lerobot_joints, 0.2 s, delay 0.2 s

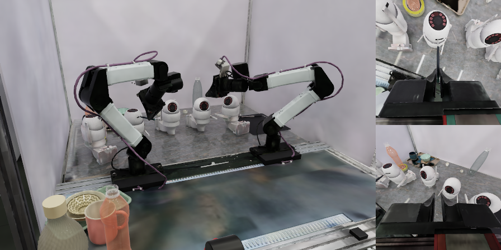R joints 58 46 32 3 28 5, 224 -85 245, 85 49 -16, 50 -87 1, 16. L joints -68 55 55 -85 -48 -94, 144 219 192, 71 21 -67, 41 -90 14, 7. Camera -951 423 584, 88 -30 -37, -32 -95 0
{"right_j1.pos": 58.3, "right_j2.pos": 46.0, "right_j3.pos": 32.0, "right_j4.pos": 3.4, "right_j5.pos": 27.8, "right_j6.pos": 4.7, "right_grip.pos": 19, "left_j1.pos": -68.3, "left_j2.pos": 54.7, "left_j3.pos": 55.3, "left_j4.pos": -85.4, "left_j5.pos": -47.6, "left_j6.pos": -93.7, "left_grip.pos": 8}

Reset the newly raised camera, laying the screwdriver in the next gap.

{"right_j1.pos": 58.3, "right_j2.pos": 46.0, "right_j3.pos": 32.0, "right_j4.pos": 3.4, "right_j5.pos": 27.8, "right_j6.pos": 4.7, "right_grip.pos": 18, "left_j1.pos": -69.5, "left_j2.pos": 55.3, "left_j3.pos": 54.4, "left_j4.pos": -85.1, "left_j5.pos": -47.4, "left_j6.pos": -95.6, "left_grip.pos": 0}
